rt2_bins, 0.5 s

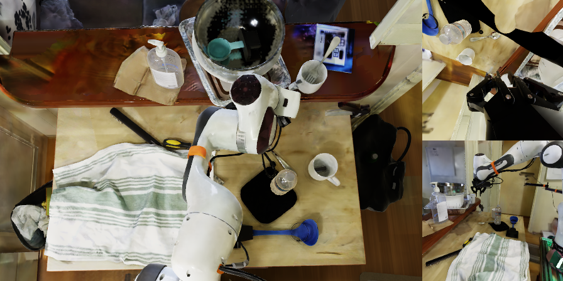R 690 -170 289, 23 -33 -92, 79 61 -3, 30. Camera 283 -32 1445, 24 4 -97, 14 -99 0

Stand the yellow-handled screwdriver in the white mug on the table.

0 96 166 95 150 145 108 170
